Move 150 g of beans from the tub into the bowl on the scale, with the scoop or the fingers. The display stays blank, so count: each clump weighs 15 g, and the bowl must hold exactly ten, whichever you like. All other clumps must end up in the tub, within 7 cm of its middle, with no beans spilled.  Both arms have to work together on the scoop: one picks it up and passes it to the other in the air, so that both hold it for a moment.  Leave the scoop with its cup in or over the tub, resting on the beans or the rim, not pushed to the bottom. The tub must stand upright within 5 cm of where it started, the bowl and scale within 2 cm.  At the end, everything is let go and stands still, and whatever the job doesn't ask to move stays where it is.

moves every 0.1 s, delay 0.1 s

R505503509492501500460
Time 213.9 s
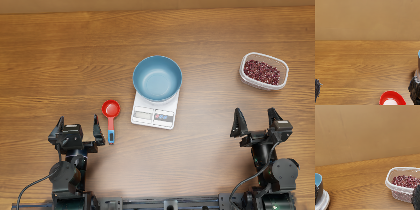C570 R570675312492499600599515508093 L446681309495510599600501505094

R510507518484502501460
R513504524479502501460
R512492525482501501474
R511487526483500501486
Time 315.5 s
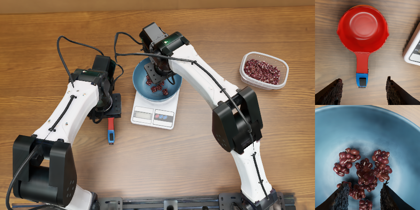C570 R504706352488598517586502551029 L462708318500600499600500509046

R502513501499500497500
R502512499498499497500
R501497499
R500481500
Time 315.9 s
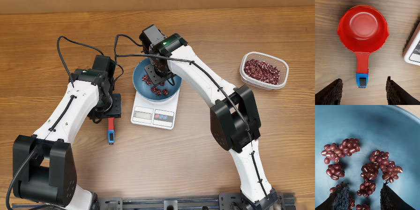C570 R504709352490598516586500551029 L462708318500600499600500509046

R497466503
R495458507504500503500
R495458506505500504500
R497460503505500504500
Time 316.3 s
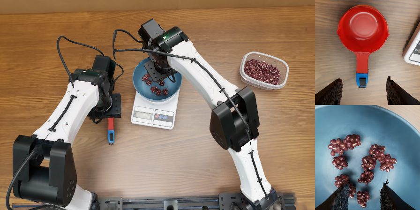C570 R505702352491599515586500552029 L462708318500600499600500509046

R500460498504500503500
R501456494504500504500
R500460496505500504500
R502460492505500504500
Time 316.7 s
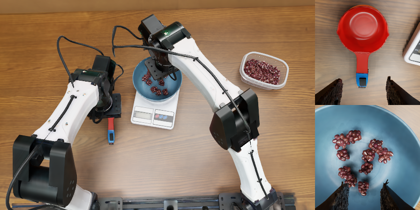C570 R506698350492599513586500551029 L462708318500600499600500509046

R503458488505500504500
R506458485504500503500
R505466487503500503500
R505474488503500502500
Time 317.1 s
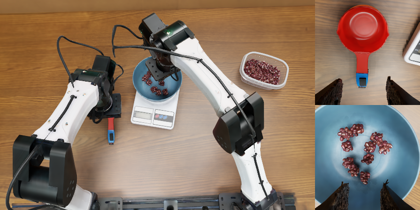C570 R507692347492599514585500552029 L462708318500600499600500509046

R506480488502501502500
R506480487503501502500
R505477489504501503500
R504475491505501504500
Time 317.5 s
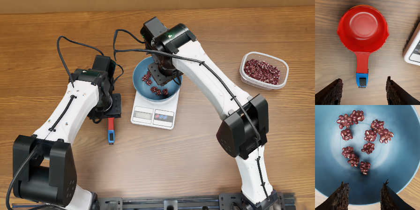C570 R509693343494599511585499553029 L462708318500600499600500509046

R504475492505501504500
R503476493505501504500
R501477496504501504500
R500478498504501504500
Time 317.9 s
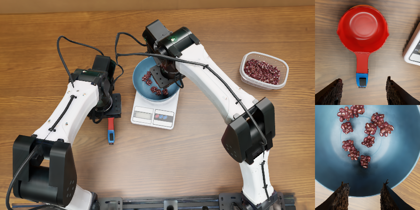C570 R510692341493599512585499553029 L462708318500600499600500509046

R500479499504501504500
R500479499504502504500
R500479499504502504500
R500481499504501504500
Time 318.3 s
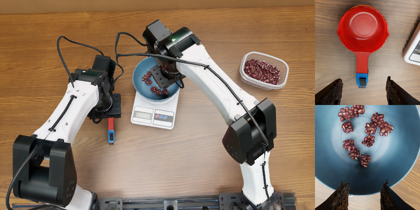C570 R510690341492599513585499553029 L462708318500600499600500509046

R500488499502501502500
R500497499
R499502500
R499503500
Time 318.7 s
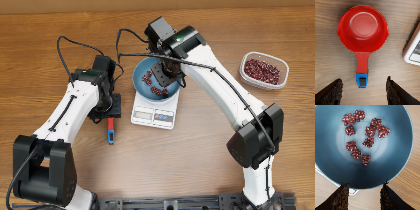C570 R510686341490598517586500552029 L462708318500600499600500509046

R499503500
R499502500
R499502500
R499502500
R499502501
R499502501
R499502501
R499502501
R499503500
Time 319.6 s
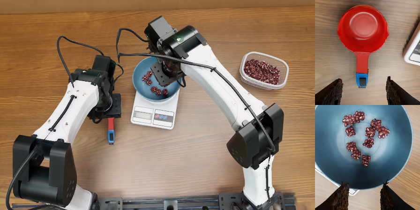C570 R510685341490598517586500551029 L462708318500600499600500509046

R500503500
R500503500
hold
hold
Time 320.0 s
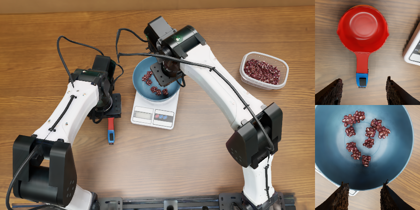C570 R510686341490598517586500552029 L462708318500600499600500509046

hold
R504502489503497503516 L498509498500501500500
R507503478507495506516 L496519496500503500500
R512499466509493509507 L494528492499504500500
R511486463513492512500 L492535485496504501500
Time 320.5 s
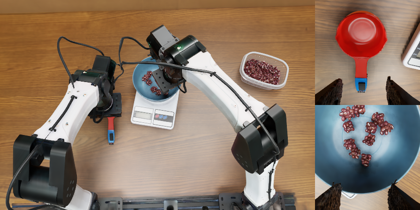C570 R511692338488598518585500553044 L463710319500600502600499508046

R511483464513491513500 L492537485496503501500
R511489463512491511500 L493536487497502500500
R511496463511490510500 L493533487497502500500
R510499463511490510500 L493529488496501501500
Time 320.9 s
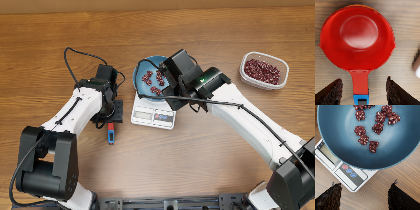C570 R515690327475592531581502559044 L462720318501600502600499504046

R510499464511490511500 L493520489496500501500
R510499464511490511500 L493513490497499501500
R510500463511490511500 L494508491498499500492
R510502463511490511500 L494507492498499500492
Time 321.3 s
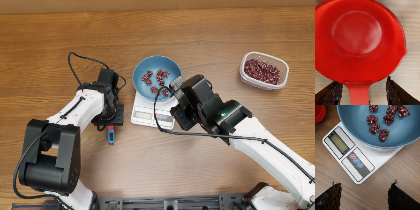C570 R519691316462584539575503566044 L462724317500600500600500503044

R509503464512490511500 L494506492498499500484
R509505465511490510500 L494506492498499500484
R509506465511490510500 L495505493499500500484
R509507465511490510500 L497503496499500500484
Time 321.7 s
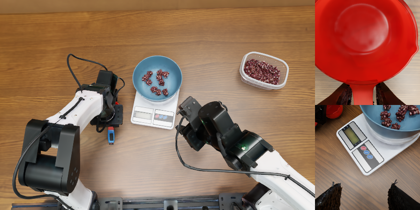C570 R522692305449574545569503572044 L461726316500600499600500503023

R508507465512490511500 L498500498500500500487
R508508466512490511500 L499500499500500500488
R504505477508493507500 L499491499500500500492
R500503488504495504500 L499481499500500500492
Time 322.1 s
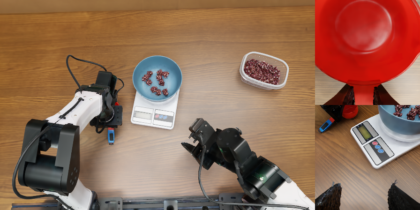C570 R526694295438561549562501578044 L461726315501600499600500503019

R498500496502497502500 L500471501501500500492
R500503497 L501462508504500500490
R500503498 L504456516507500499490
R500503498 L506455517508500499490
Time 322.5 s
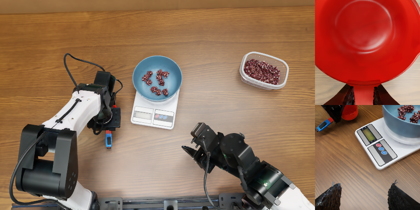C570 R525694293436559549561501580044 L460721311499600493600501503019

R500503498 L509457513507500499490
L511458510507500499490
L515459507507499499490
L519460505507499499490
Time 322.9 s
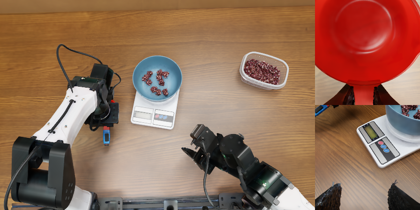C570 R525695292435559547559501580044 L460711311499600493600501503019

L523462503507499499490
L524463502507498499490
L528470499505490498490
L531476497504483498490
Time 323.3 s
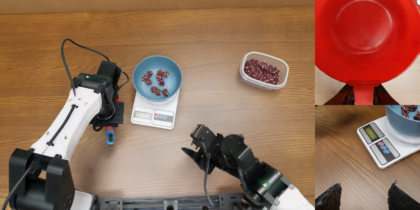C570 R525695292435559548559501581044 L466703309499600494600501502019

L534481495503477498490
L536482494502473497490
L537483496502471496490
L538484497502470496490
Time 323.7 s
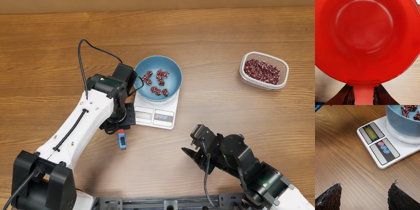C570 R525695292435559548559501581044 L474700306499600493598502519019

L540487497501470496490
L540489497500470496490
L540493499498470497490
L540495500497470497490
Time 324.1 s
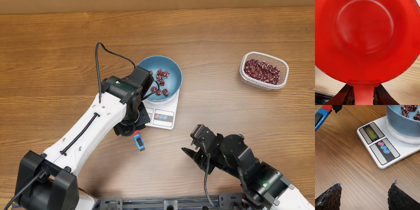C570 R525695292435559548559501581044 L483699304502600493592501540019

L541496501497470497490
L541496501498471497490
L531495502499478497490
L529495504500480497490
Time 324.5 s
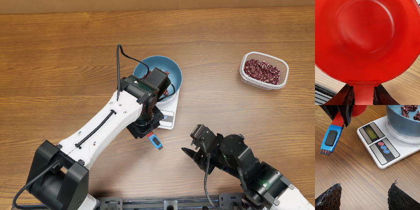C570 R525695292435559548559501581044 L494700302505599490576503564019

L528495506500481497490
L529496506500483497490
L524496504500486497490
L522495504500490497490
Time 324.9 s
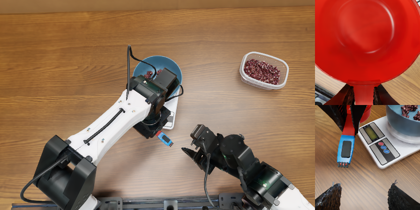C570 R525695292435559548559501581044 L500701303507599489565504576019

L521494504501494497490
L522495505501496497490
L521495504501497498490
L521495505501497498490
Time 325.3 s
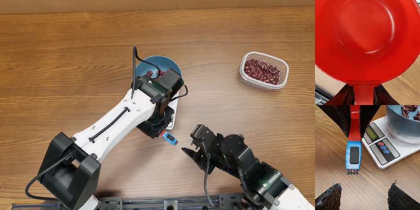C570 R525695292435559548559501581044 L503702303508599489560504580019

L520495504501498498490
L517495504502498497490
L514494503502499497490
L513493502501499498490
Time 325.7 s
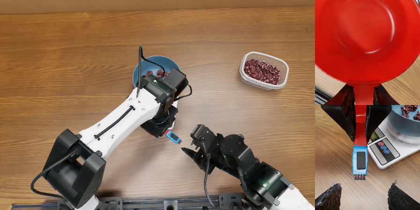C570 R525695292435559548559501581044 L505702304508599489560504580019

L512493501
L512493501
L511494501
L508495500
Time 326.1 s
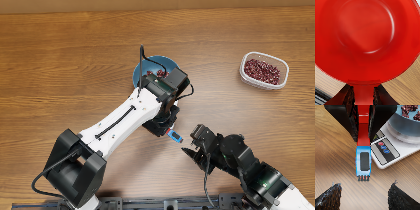C570 R525695292435559548559501581044 L507702305509599490560502580019

L505497500
L503499500
hold
hold
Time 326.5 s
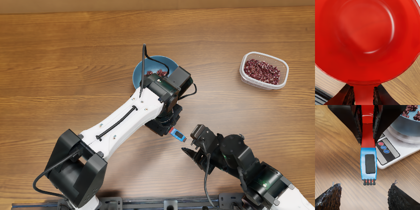C570 R525695292435559548559501581044 L509701305510599491559501581019

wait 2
R494503505
R489506510
R492508508
R493513505497501498500
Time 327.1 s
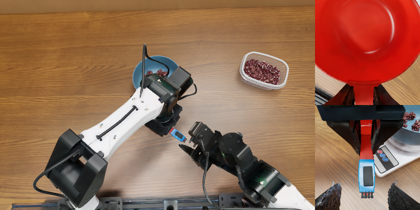C570 R523694295433556549559500581044 L509701305510599491559501581019

R493510505
R492509506
R495510505
R498508503
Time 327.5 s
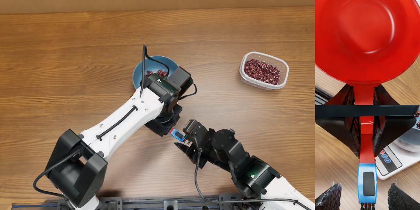C570 R520697297433557548558500581044 L509701305510599491559501581019

R498508503
R496508503
R495509504
R496510503
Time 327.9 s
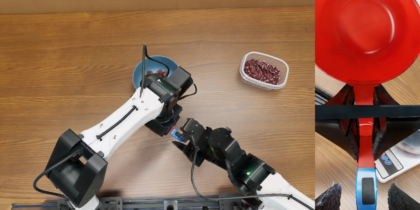C570 R518698298433557548559500581044 L509701305510599491559501581019

R498507502498501498492
R500505501499501499492
R500503500499501499489
R500503500499501499493
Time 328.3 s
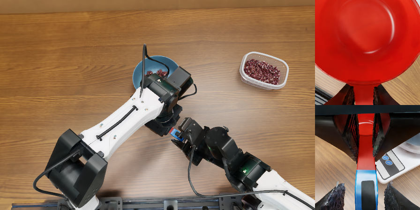C570 R518700299434558548559500581035 L509701305510599491559501581019

R501503500
R501503500
R501503500
R500503500
